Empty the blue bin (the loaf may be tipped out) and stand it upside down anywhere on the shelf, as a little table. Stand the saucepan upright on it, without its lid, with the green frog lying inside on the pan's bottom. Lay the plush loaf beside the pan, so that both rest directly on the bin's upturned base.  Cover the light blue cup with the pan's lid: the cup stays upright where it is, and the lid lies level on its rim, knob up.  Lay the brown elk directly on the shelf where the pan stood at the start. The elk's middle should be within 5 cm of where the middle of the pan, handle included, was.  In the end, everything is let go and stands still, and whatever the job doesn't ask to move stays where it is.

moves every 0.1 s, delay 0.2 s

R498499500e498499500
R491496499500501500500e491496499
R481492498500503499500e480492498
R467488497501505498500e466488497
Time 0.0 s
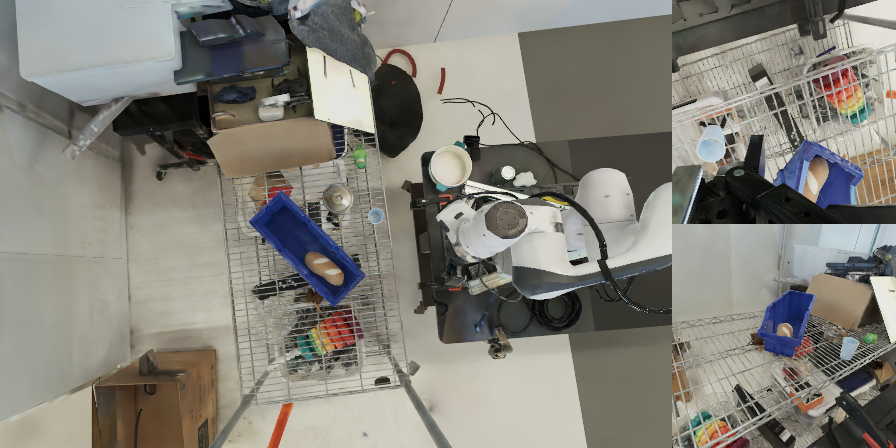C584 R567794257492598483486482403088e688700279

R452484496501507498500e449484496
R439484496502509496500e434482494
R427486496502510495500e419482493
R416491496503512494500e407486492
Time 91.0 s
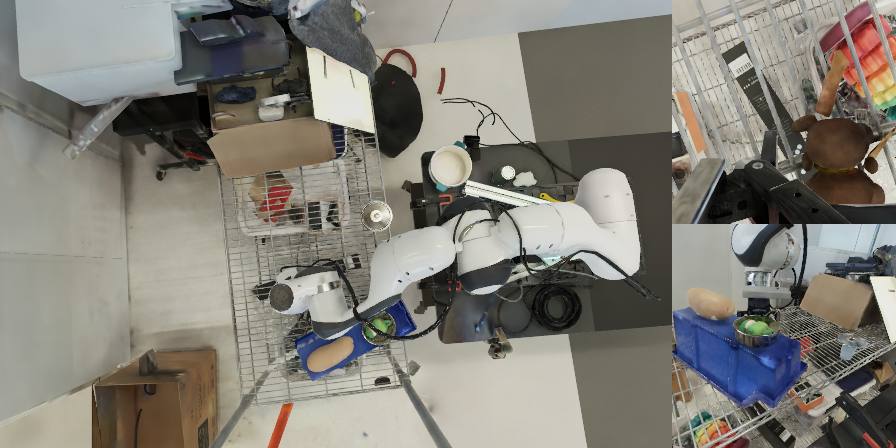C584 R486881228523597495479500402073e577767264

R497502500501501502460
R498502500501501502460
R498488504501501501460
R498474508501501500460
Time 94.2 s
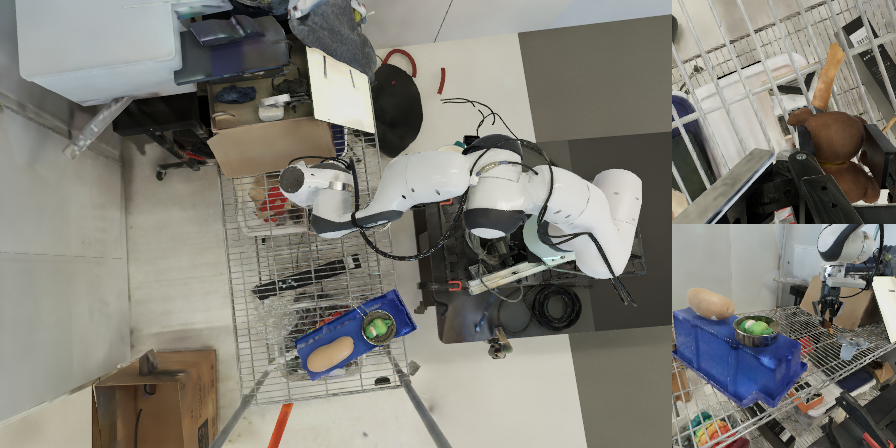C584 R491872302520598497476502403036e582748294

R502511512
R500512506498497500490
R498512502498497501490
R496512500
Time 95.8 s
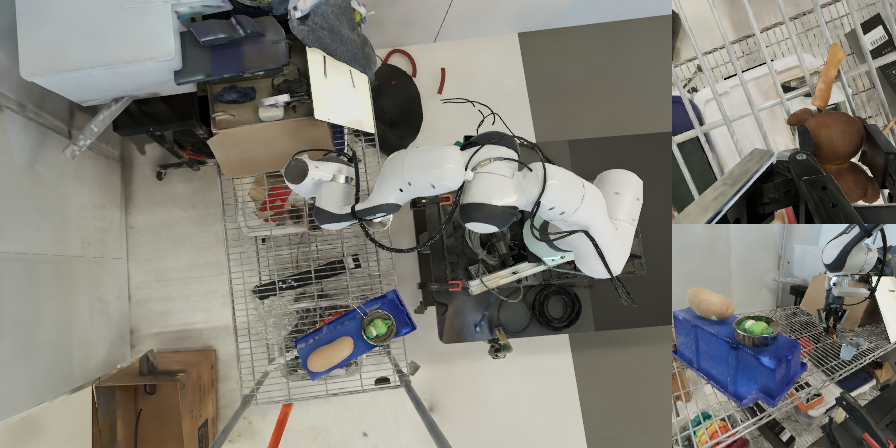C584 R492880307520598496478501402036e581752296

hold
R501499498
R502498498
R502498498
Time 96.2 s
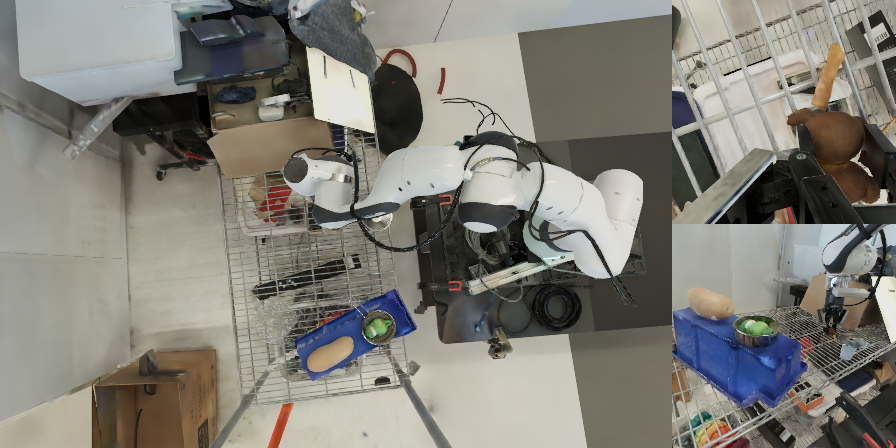C584 R492880308520598496479500402036e581753297

R502498498
R502498498
R501499499
hold
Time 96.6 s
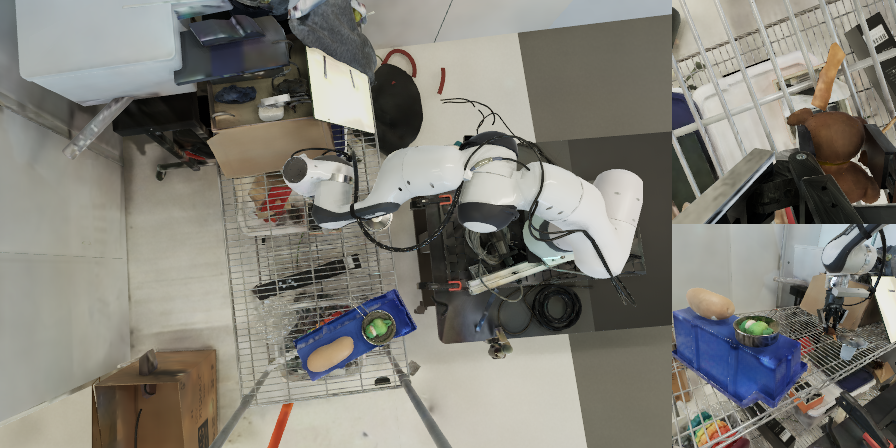C584 R492880307520598496479500402036e581753297

hold
hold
R501499500501501500526
R501499500501501500526
R501499500501501500526
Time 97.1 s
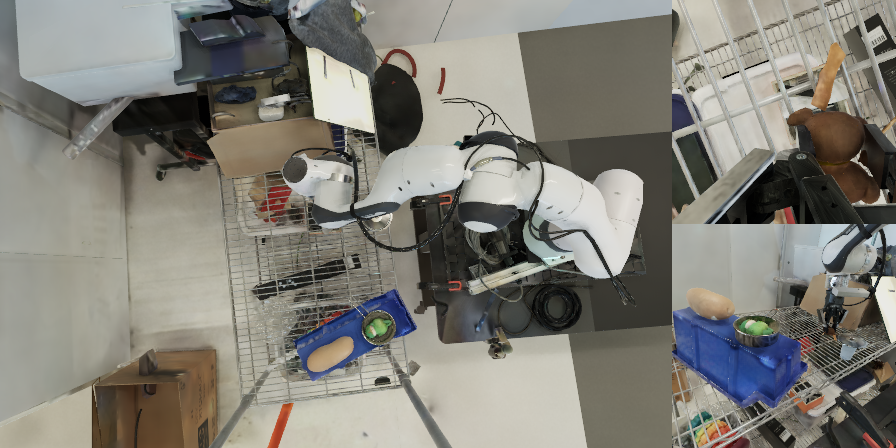C584 R492880307520598495479500402036e581753297

R501499500501501500518
R498488500501501500508
R496476501
R494466501
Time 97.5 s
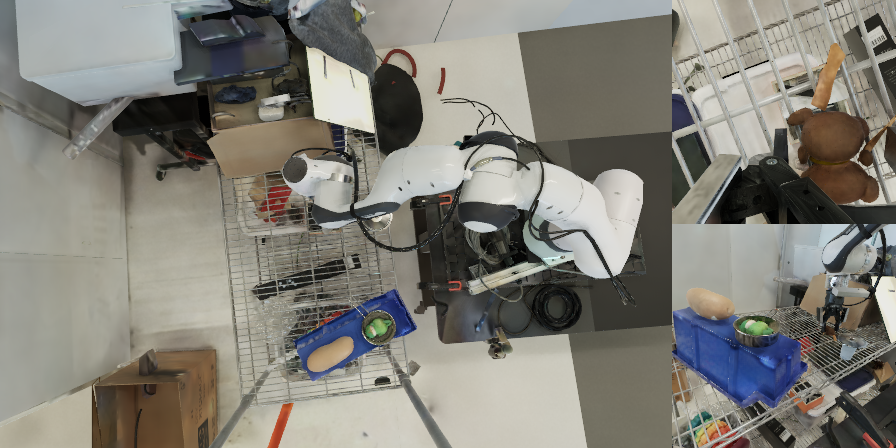C584 R492880307520598495479500402062e581753297

R494459501
R496450500500500499527
R498445499500500499527
R499440499500500500524
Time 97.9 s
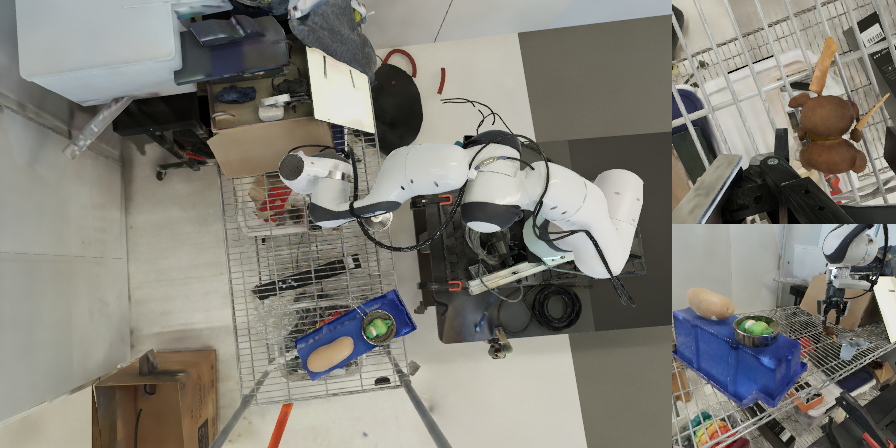C584 R490872308520598496479500402063e582750296

R499437498499501500514
R501455498499501500505
R503474497
R503491496
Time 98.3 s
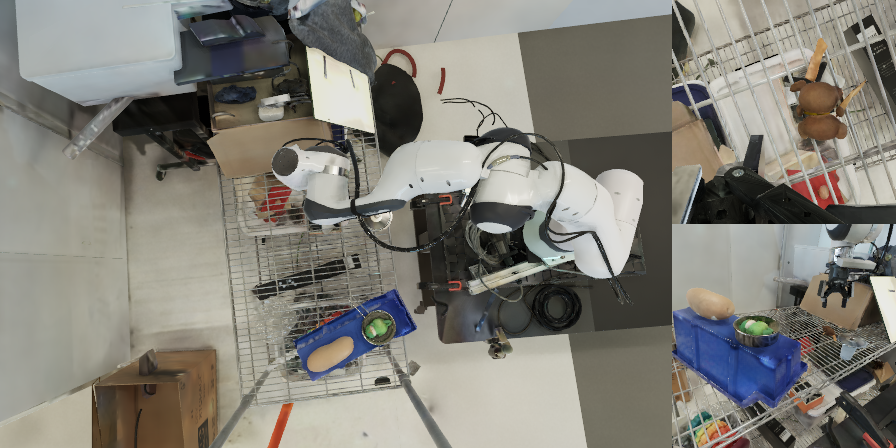C584 R488855309520598497479502402088e585743296

R504501495
R504504495
R503503495
R502502496
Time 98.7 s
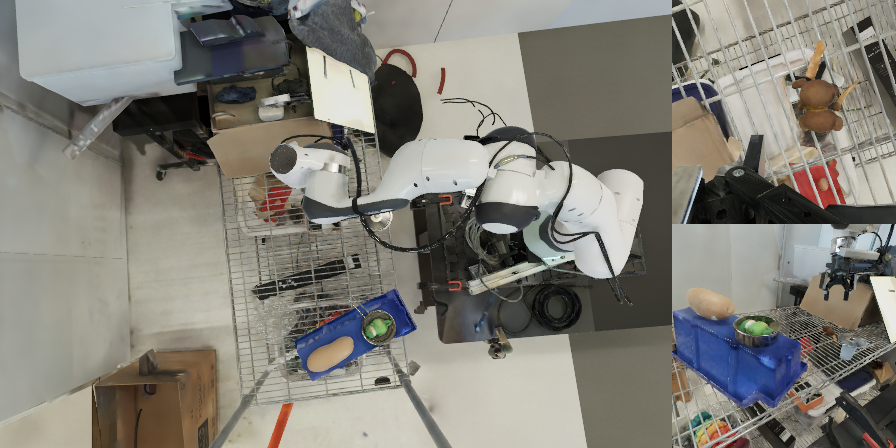C584 R488849309520598498479502402088e586740295

R501501497
hold
hold
hold
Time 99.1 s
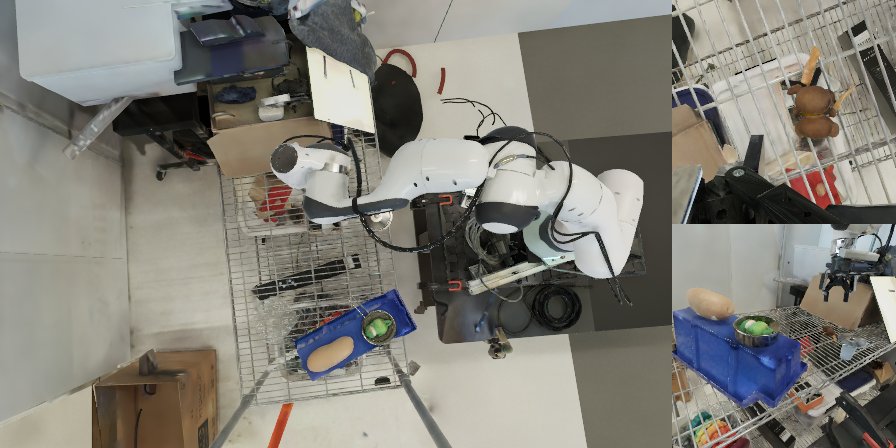C584 R489850308521598496478501402088e586740295

hold
hold
hold
hold
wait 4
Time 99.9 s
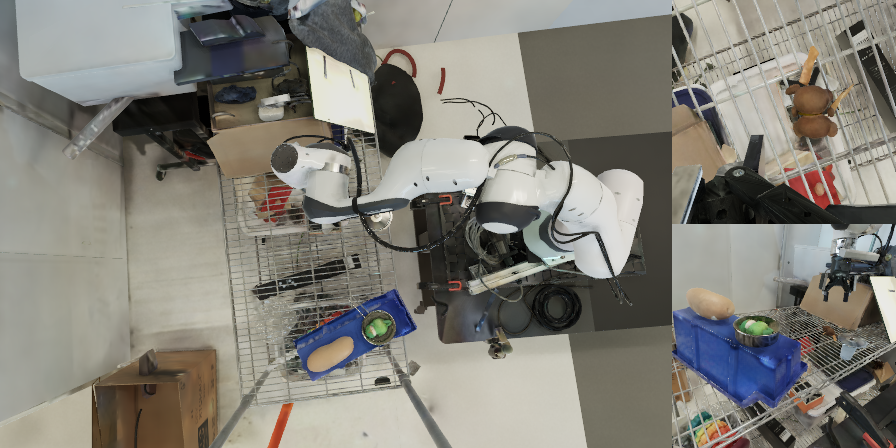C584 R489850308521598496478500402088e586740295

hold
hold
hold
hold
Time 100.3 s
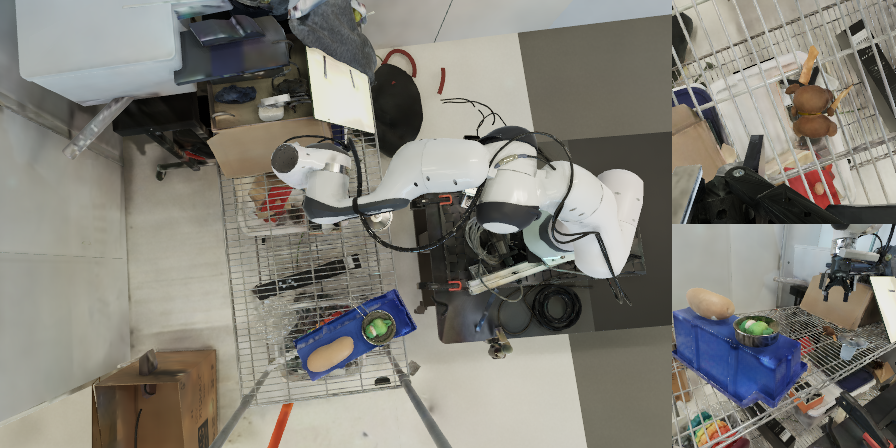C584 R489850308520598496478500402088e586739295

hold
hold
hold
hold
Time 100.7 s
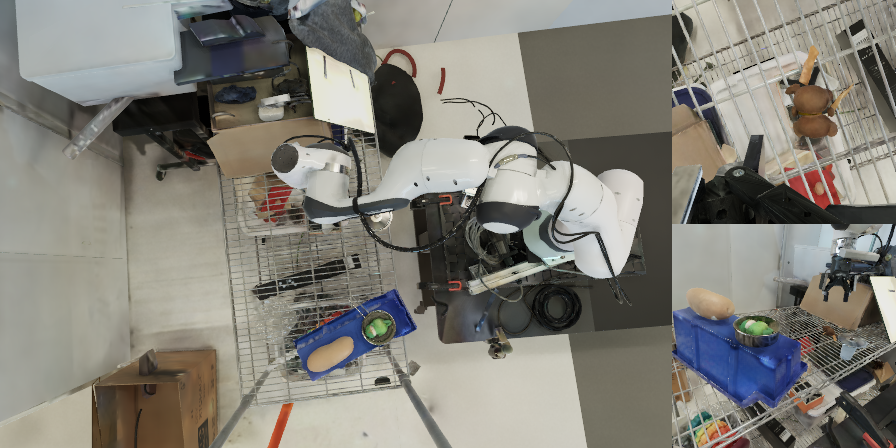C584 R489850308520598496478500402088e586739295

done
